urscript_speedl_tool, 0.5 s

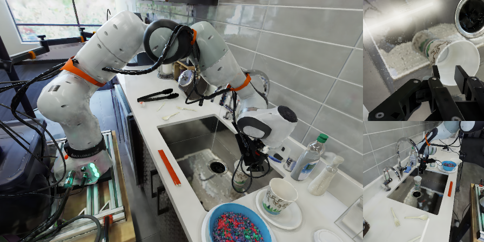R 340 609 567, -3 97 24, -8 -24 97, 28. Camera 774, 3 55 83, 100 -5 0

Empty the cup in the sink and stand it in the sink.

speedl(in_tool([0.000, 0.000, 0.003, -0.01, 0.00, 0.01]), a=5)
rq_move(175)
